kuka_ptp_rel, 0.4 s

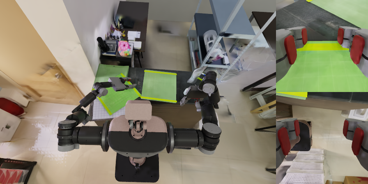R joints -34 73 -116 118 70 -147 -112, 343 -423 145, 2 0 -100, 0 -100 0, 106. L joints -121 -85 136 -77 -37 43 14, 626 67 22, 48 -64 -59, -81 -59 -2, 77. Camera -191 1 1250, 50 1 -87, 2 -100 1

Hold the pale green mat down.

L: PTP_REL {A1 0.82, A2 1.12, A3 -0.16, A4 -1.95, A5 0.08, A6 0.55, A7 -0.35}
L: GRIP(76.4)
